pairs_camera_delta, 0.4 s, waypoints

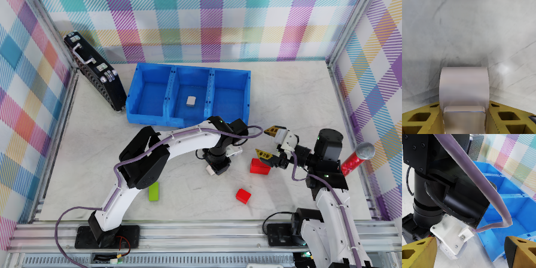R 186 24 837, -82 -34 46, 46 -87 17, 59. L 51 116 1009, -1 52 86, 57 70 -42, 31. Camera 950, -2 -50 -87

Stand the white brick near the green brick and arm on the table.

R: position x=+0 y=+0 z=+0 rotation rx=+0.0 ry=-0.1 rz=+0.0 grip=-1 | L: position x=+2 y=-2 z=+1 rotation rx=+0.5 ry=+0.5 rz=+0.2 grip=-31
